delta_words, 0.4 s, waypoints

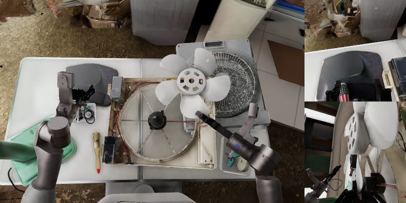R 200 756 188, -71 28 65, 37 93 0, 6. L -255 810 313, 6 58 81, 99 4 -10, 70. Camera 979, 4 95 30, 100 -4 0

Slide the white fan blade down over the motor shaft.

R left 78 down 1 near 90 tipnear 3 ccw 18 tipright 1 close 6
